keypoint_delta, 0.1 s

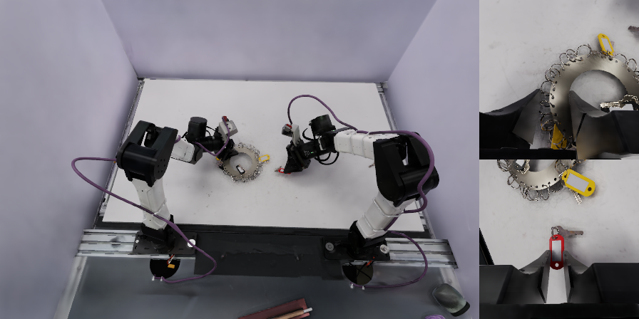R 156 829 453, -74 67 6, 44 41 79, 20. L -38 844 555, 82 43 38, 43 -1 -90, 44. Camera 880, -2 86 51, 100 2 0

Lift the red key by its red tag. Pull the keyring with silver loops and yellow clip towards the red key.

R480504509508507520499496500 L500494501496500511503500492
